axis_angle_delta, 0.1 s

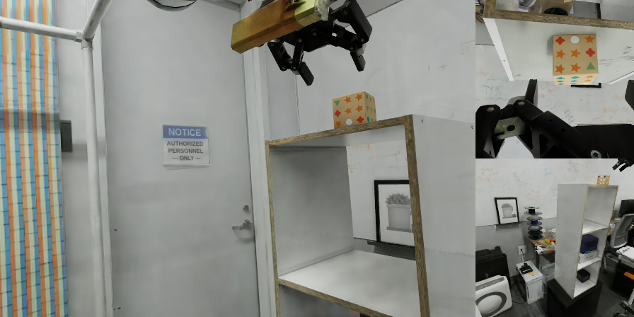R 578 -152 382, 76 12 -64, -16 99 0, 87. Camera 151 -453 237, 58 81 4, 81 -58 -7

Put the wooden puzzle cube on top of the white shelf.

position: 0.0 0.2 -0.2; rotation: 0.50 0.61 -0.62 0.2; gripper: 8.8
